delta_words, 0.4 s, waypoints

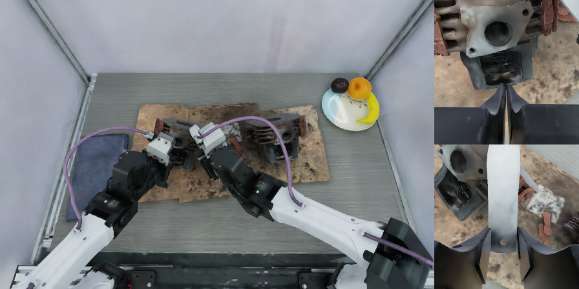R -24 671 298, -46 46 76, 82 -11 56, 32. L -141 695 283, 41 50 76, 88 0 -48, 0. Camera 842, -1 90 44, 100 1 0

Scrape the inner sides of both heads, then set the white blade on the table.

R right 1 down 4 near 5 tipnear 2 close 32 L right 5 up 2 away 22 tipnear 1
